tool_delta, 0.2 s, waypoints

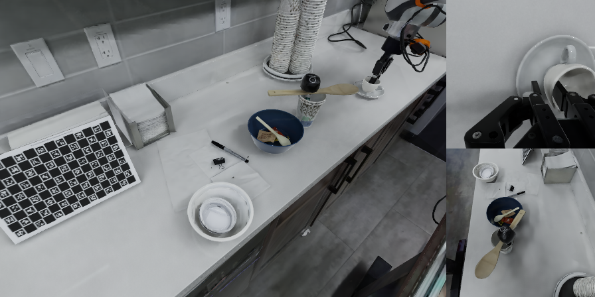R 631 524 883, -15 98 -14, -72 -21 -66, 24. Camera 570, 1 73 68, 100 -1 0

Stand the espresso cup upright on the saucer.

R503504496499500500501
